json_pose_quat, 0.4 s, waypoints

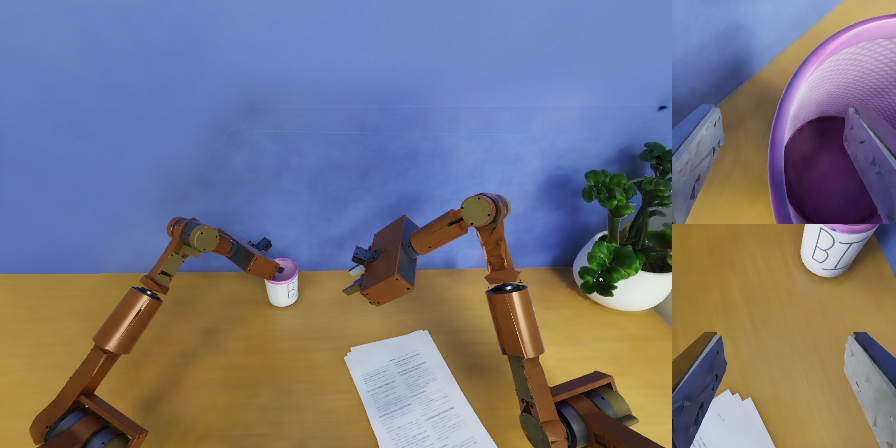R 654 -36 194, 21 62 -76, 97 -25 6, 43. L 809 161 82, 44 -47 -77, -68 -73 6, 43. Base. Camera 208 1 677, 80 0 -61, 0 -100 1
{"right": {"position": [0.654, -0.036, 0.194], "rotation": [0.189, -0.736, -0.582, -0.290], "gripper": 0.043}, "left": {"position": [0.809, 0.161, 0.082], "rotation": [0.152, 0.878, -0.333, 0.307], "gripper": 0.043}, "base": [0.000, 0.000, 0.000]}

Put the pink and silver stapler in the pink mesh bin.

{"right": {"gripper": 0.042}, "left": {"position": [0.805, 0.164, 0.088], "rotation": [0.152, 0.879, -0.333, 0.305], "gripper": 0.041}}
